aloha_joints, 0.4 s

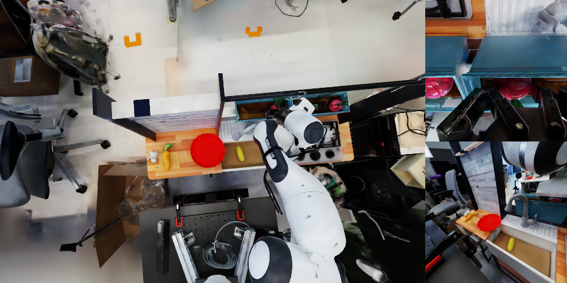R joints -37 66 15 -77 3 165 -38, 738 -327 255, 45 1 -89, -3 100 0, 50. Camera 527 -12 1143, 9 -1 -100, -7 -100 0
[-0.642, 1.149, 0.258, -1.342, 0.056, 2.881, -0.666, 0.58]

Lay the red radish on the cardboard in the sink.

[-0.696, 0.917, 0.267, -1.613, 0.063, 2.888, -0.662, 0.12]
